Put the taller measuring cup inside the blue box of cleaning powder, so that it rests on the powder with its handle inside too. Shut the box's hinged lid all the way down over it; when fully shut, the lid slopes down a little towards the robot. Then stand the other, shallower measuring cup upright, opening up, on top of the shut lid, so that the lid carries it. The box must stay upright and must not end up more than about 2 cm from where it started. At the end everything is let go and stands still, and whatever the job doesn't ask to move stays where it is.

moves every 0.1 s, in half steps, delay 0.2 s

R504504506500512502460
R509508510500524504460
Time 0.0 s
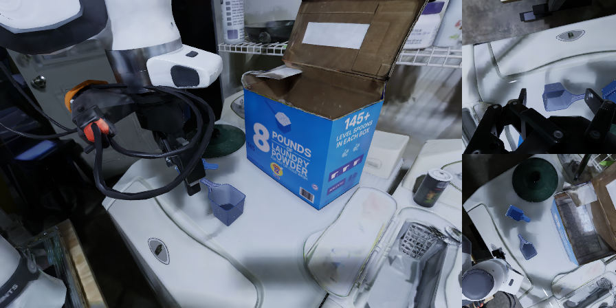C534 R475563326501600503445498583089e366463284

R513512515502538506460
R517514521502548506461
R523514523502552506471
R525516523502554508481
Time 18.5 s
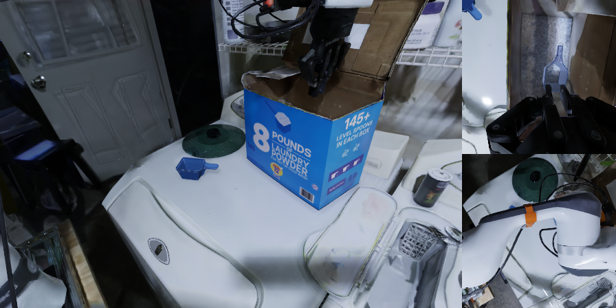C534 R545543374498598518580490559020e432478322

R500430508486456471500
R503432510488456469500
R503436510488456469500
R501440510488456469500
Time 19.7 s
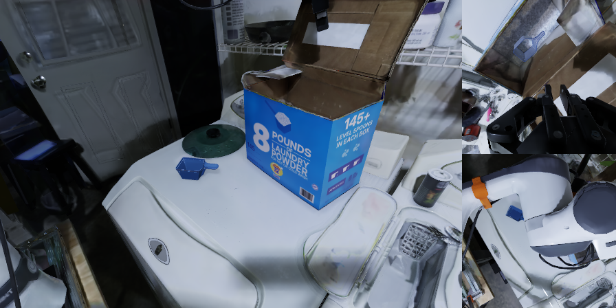C534 R547512382531594517518477596020e418469319

R526434529486454467500
R530432530488456467500
R532434532488456467500
R536432532488456467500
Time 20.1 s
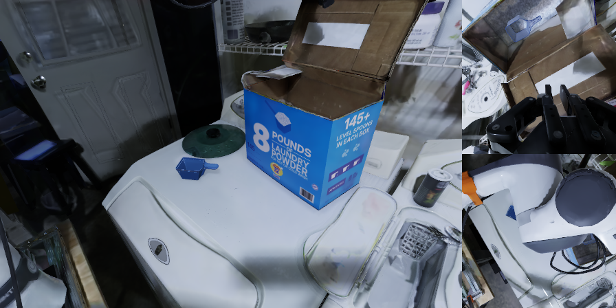C534 R549502386541589521492480598020e416468319

R529452522491468476500
R523470515493480486500
R518486507498490492500
R516492505500496496500
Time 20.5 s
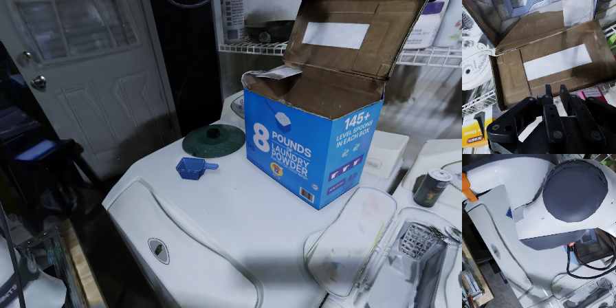C534 R552494390548584526471487595020e416468319

R516496505
R516496505
R516496505
R514498505
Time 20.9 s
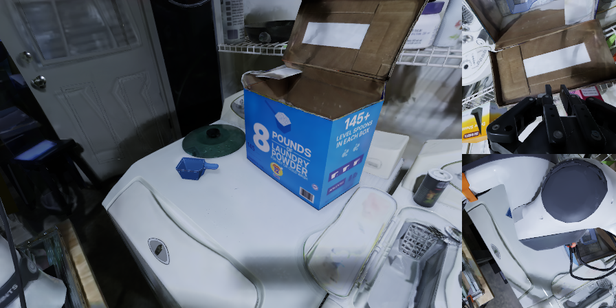C534 R552493390549583527468488594020e416468319

R510500503
R504500504
hold
hold
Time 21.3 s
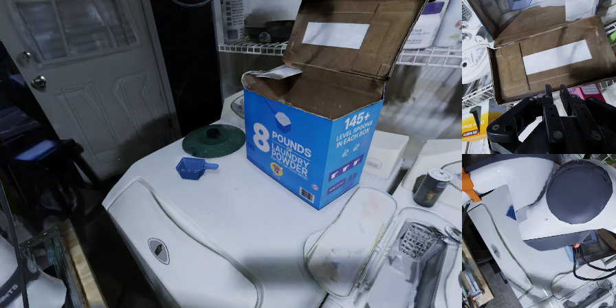C534 R554493391549583527468488594020e418469319

hold
hold
R498500498
R498500498
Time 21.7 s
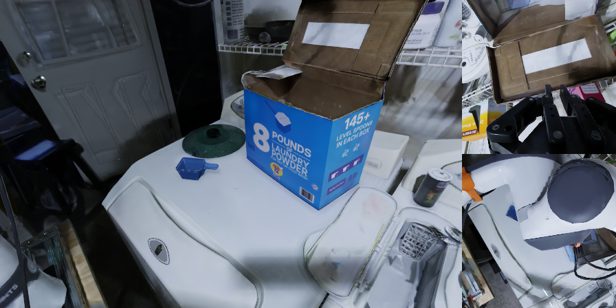C534 R554493391550582527468488594020e418469319

R498500498
R498500498
R498500498
R513498509498494496500
R529494522496488492500
R552490539495478486500
R573490554495472480500
R575492556497474482500
R583500560499472482500
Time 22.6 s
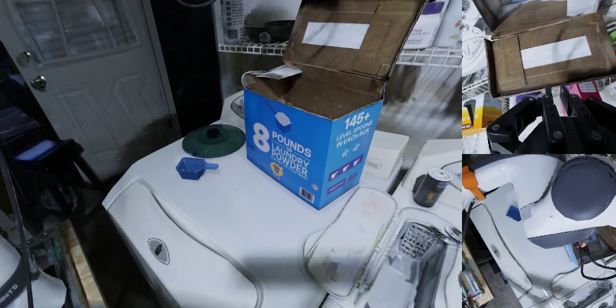C534 R557491394551581528462492592020e421471321

R588506563499470480500
R575506556501474484500
R569528550501482488500
R563546547504488494500
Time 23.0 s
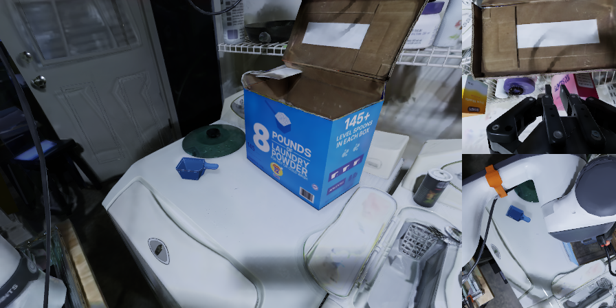C534 R568492402554577533448500585020e431479326

R554552543504492496500
R546558540504496498500
R540562534504496498500
R530558528504496498500
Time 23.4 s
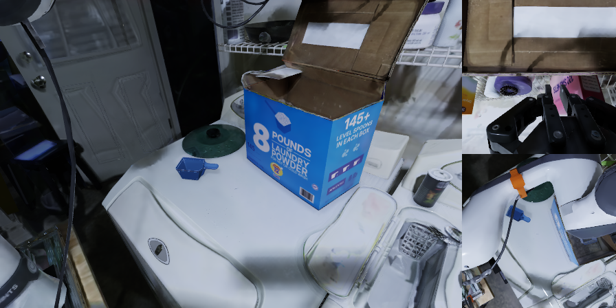C534 R575499406554576535445501584020e437486329

R521556523
R511536517
R503518514
R474496493502498502500
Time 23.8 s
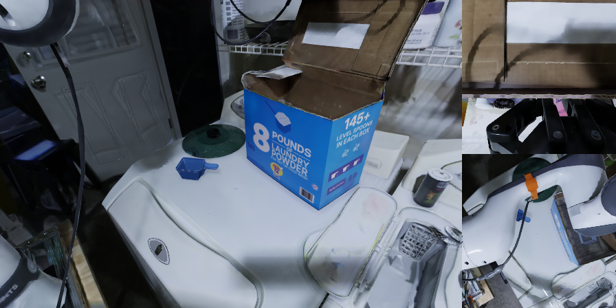C534 R579508409555576535445501583020e441490331

R449478479500498506500
R432474468497498510500
R422474458495498514500
R411482451491498519500
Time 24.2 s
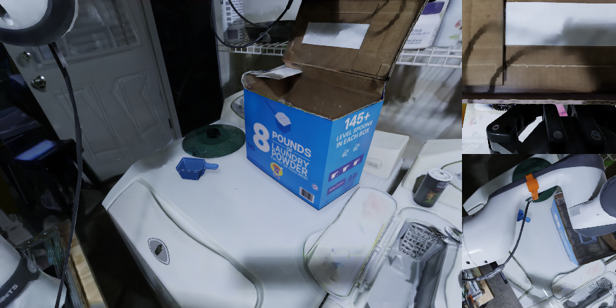C534 R579508408555576535445501583020e440489331

R405492445489498523500
R399502439485498525500
R390512434483498527500
R409520445487498523500
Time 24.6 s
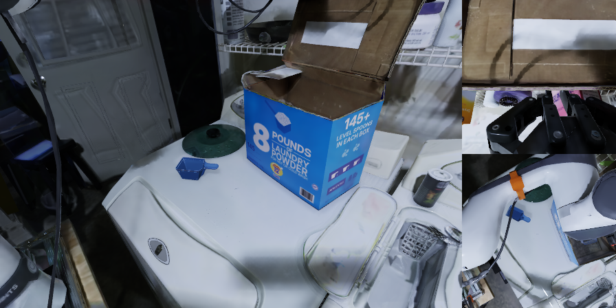C534 R571503403551579533445501583020e434482327

R407530441485498523500
R402536437485498525500
R409536441485498523500
R406540435489498519500
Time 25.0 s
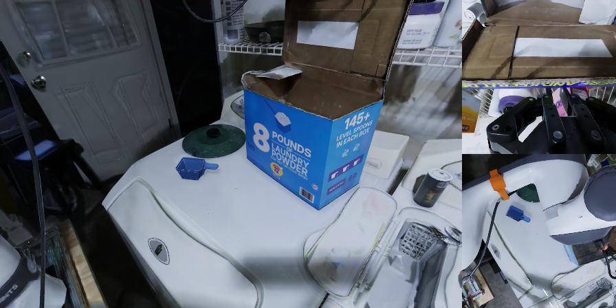C534 R560502397544585529444500583020e428476324

R402544433491500515500
R415542441493500512500
R415550441493500510500
R417558442495498510500
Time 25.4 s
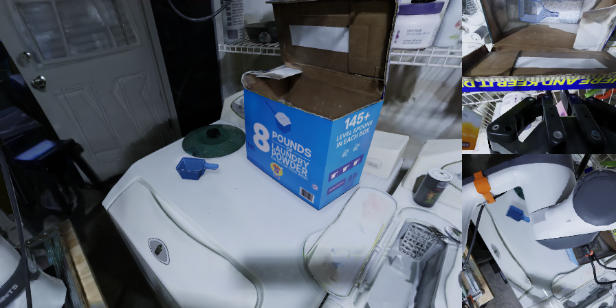C534 R551506391537589525444500583020e421471320

R433550452496498506500
R435560453496500506500
R435568453496500506500
R446558461498500506500
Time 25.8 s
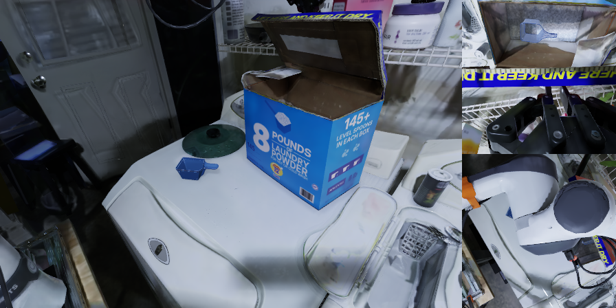C534 R542512385533592522444500583020e414466316

R450568463496500506500
R452576465496500506500
R460564470
R466568472
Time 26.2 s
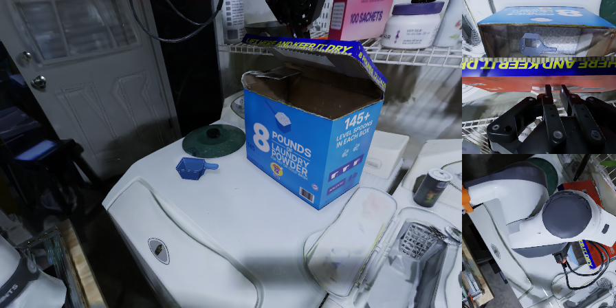C534 R537520381530593520444500583020e409464314

R471564476498498502500
R475558477
R479554481498500504500
R483546483
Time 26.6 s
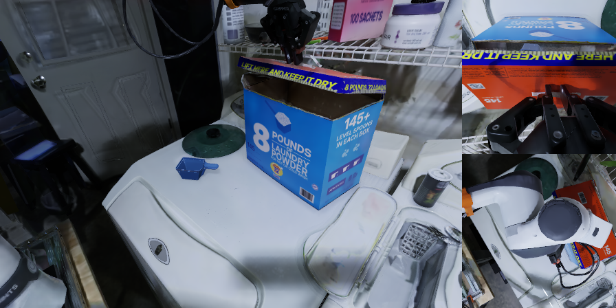C534 R533530380528594519444500583020e408464313

R487540485
R489532487
R491528488
R493526490500500502500
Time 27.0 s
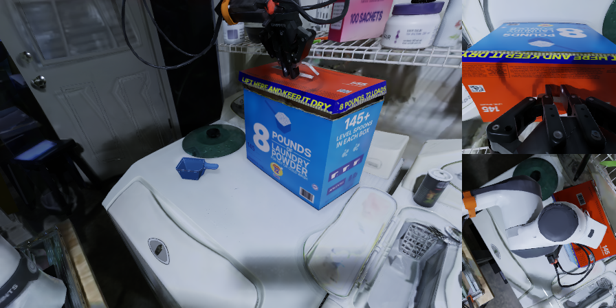C534 R532536379526595518444500583020e408464313

R495526490
R496528492
R498530492
R498526494
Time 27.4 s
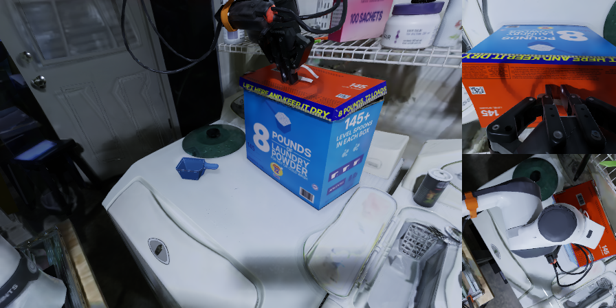C534 R531538378526595517444500583020e408464313

R500522494
R500516494
R500512494
R500510494
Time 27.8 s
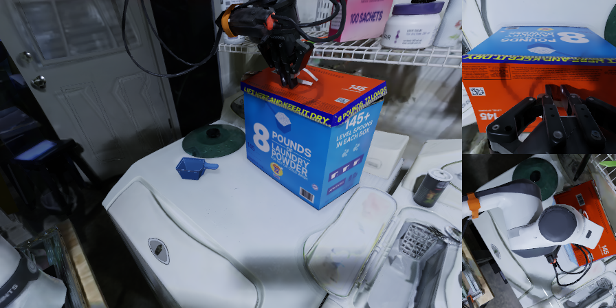C534 R531541378525595517444500583020e408464313

R500510494
R498510494
R496510494
R494510496
R494510496
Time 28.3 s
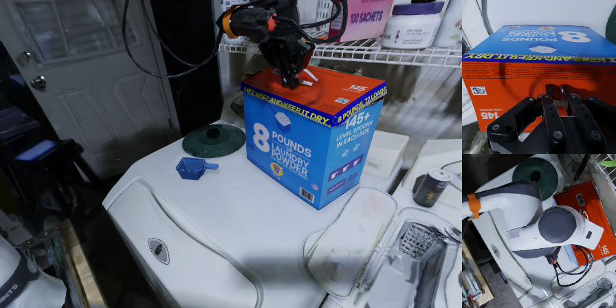C534 R532541378526595517444500583020e408464313

R494510496
R494510496
R494510496
R494510496
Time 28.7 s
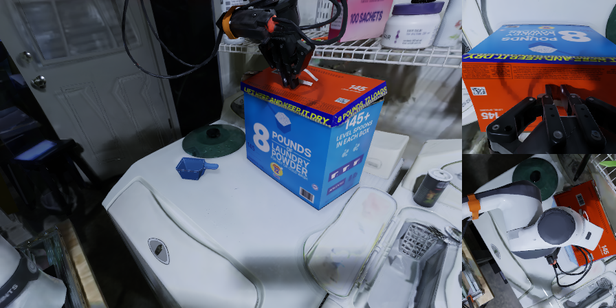C534 R532541378526595518444500583020e408464313

R483494491498500502540
R473478485498500502540
R443468487496506504540
R417454492496510506540
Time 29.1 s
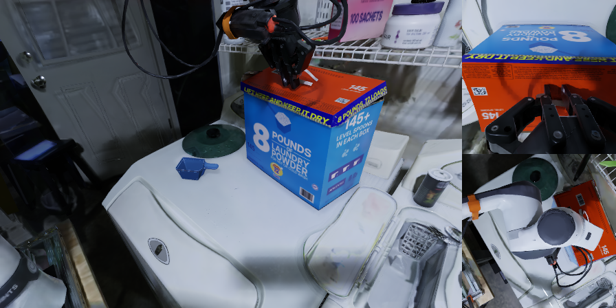C534 R532541377526595518444500583028e407463313

R412448497496514508540
R402454499496520508537
R396466502494526508528
R394476506494528508518
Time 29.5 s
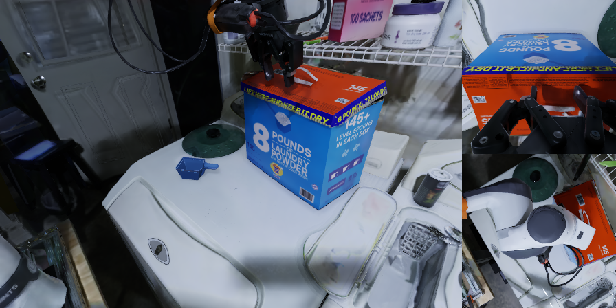C534 R524538377524595518446498584065e402462311

R390490508493532510509
R390498508493534510500
R396502506493536510500
R402514503493536510500
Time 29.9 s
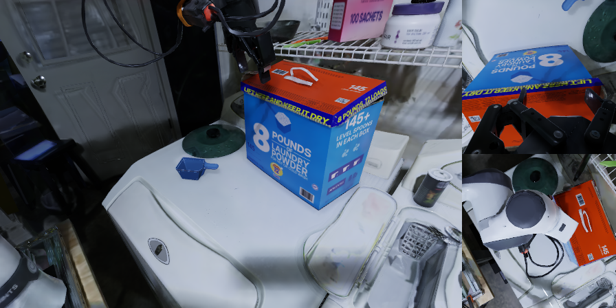C534 R510537379520597514457496590089e394460308

R408524501493536510500
R414530501492534508500
R418540500492532508500
R422544500492530506500
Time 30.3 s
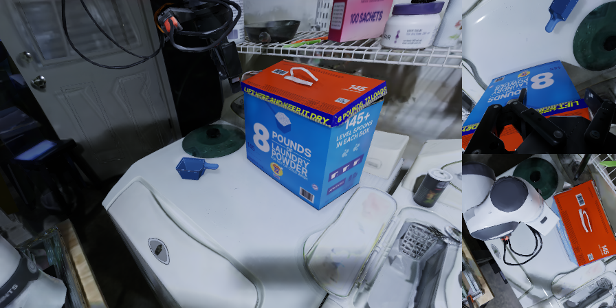C534 R497543381515598511472494596089e389460306

R428546502492530504500
R434550504494530504500
R440552505496530502500
R444552507496528502500
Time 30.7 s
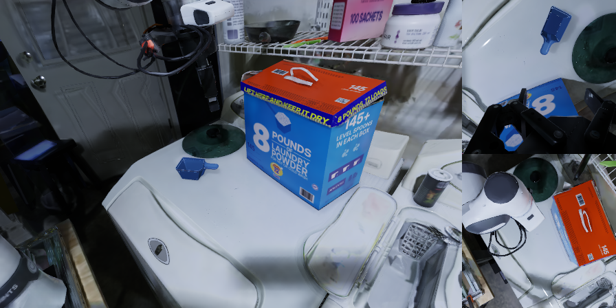C534 R485553382510599506485496599089e386459306

R446554509496530502500
R445556513496530504500
R447556515498530504500
R451554519498528504500
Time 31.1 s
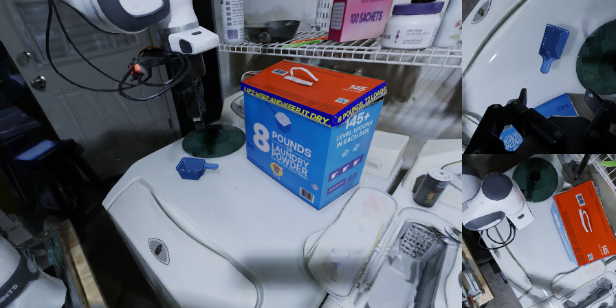C534 R476564382506600503497498600089e385459306

R457546520500526504500
R465538520500524504500
R471528522500522504500
R479518521500518502500
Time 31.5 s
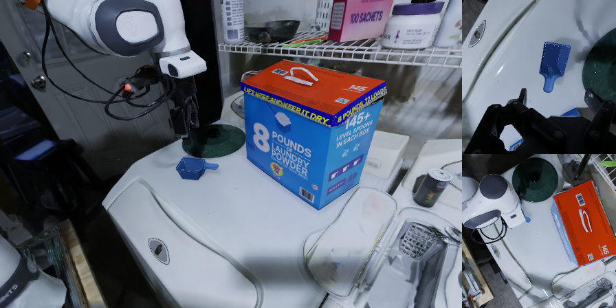C534 R469574382503600500508499600089e386459307

R483512521500516502500
R487506521502514502500
R487504521502512500500
R489502521502512500500
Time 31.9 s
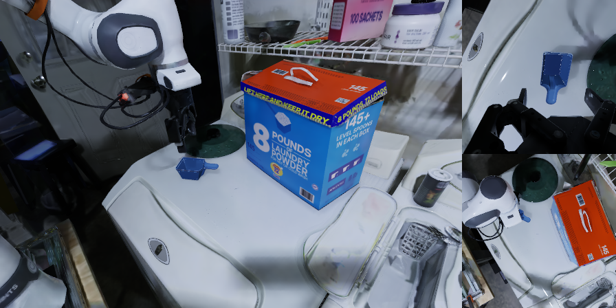C534 R465579382501600500515500599089e387460308

R489502521500512500500
R487502523500510500500
R491498523502510500500
R495494522502508500500
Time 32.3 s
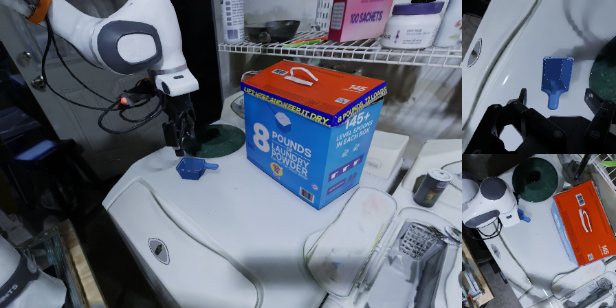C534 R463582382500600499518501598089e388460309

R499490520502508500500
R499488520502506498500
R501486520502506498500
R501486520
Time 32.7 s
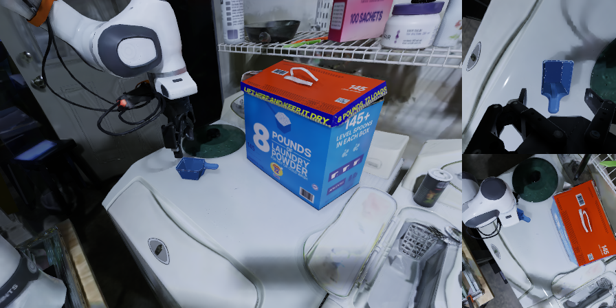C534 R462583383499600500519501598089e388460309

R501486516
R501488512
R502490508
R502494502
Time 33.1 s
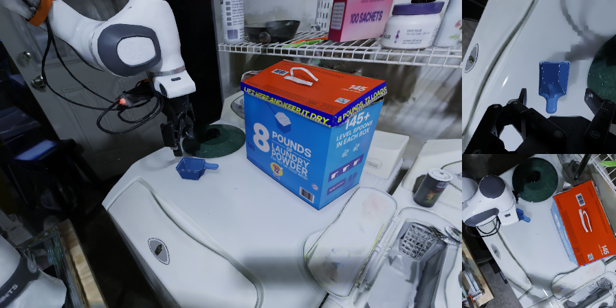C534 R462583385500600500521500598089e388460309

R502496498
R500498496
R500500496
R500500494
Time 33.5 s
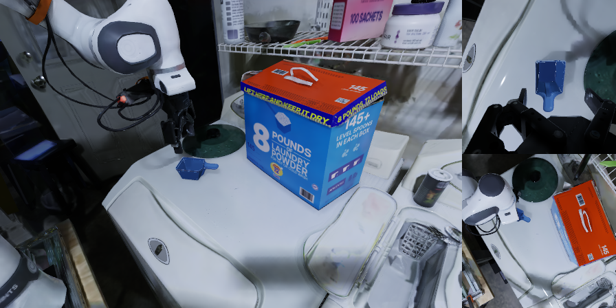C534 R462582386501600501522499598089e388460310

R500500494
R500500496
hold
hold
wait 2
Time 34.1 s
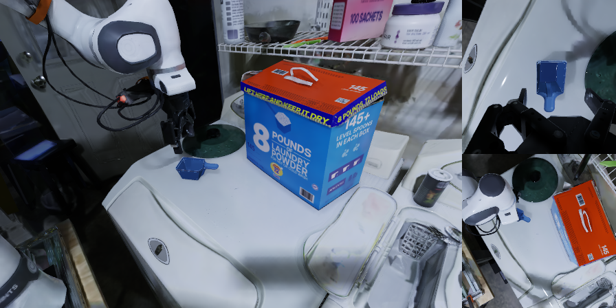C534 R462582385500600501522499598089e388460310

R500522500
R500544502
R500566502
R502578504
R504580504
R506570504500502496500
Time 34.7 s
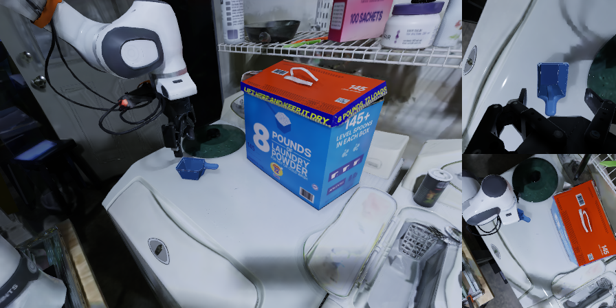C534 R462586385498600500522500598089e390460311

R506554502
R508544502500500494500
R508536502500500494500
R506532500500500494500
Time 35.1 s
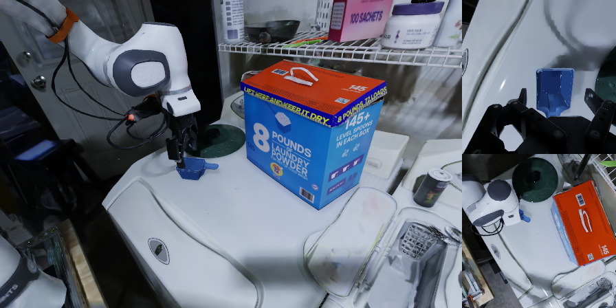C534 R462594386497600500523501597089e396461315

R506532500502500492500
R506530500502500492500
R506532500502498492500
R504528498500498494500
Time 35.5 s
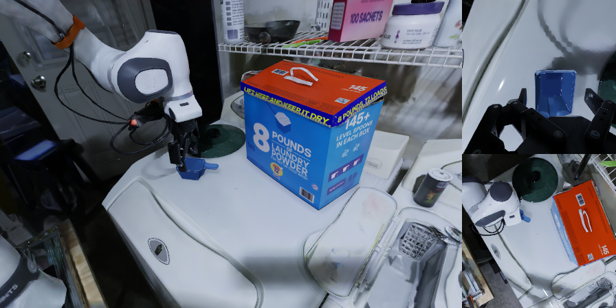C534 R462598386497600500523501597089e398462316

R504522498500498494500
R504518498500500494500
R506512500502500494500
R506510500502500494500
